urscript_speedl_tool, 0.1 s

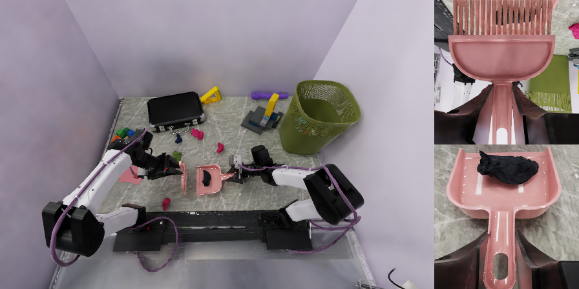R 66 805 312, -91 41 -1, -2 -3 100, 26. L -138 693 296, 59 81 -1, -5 5 100, 22. Camera 858, 2 86 52, 100 -2 0

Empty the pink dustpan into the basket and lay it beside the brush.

speedl(in_tool([0.000, 0.000, 0.000, 0.00, 0.00, 0.00]), a=5) # right
rq_move(255) # right
speedl(in_tool([0.000, 0.000, 0.000, 0.01, -0.02, -0.01]), a=5) # left
rq_move(255) # left
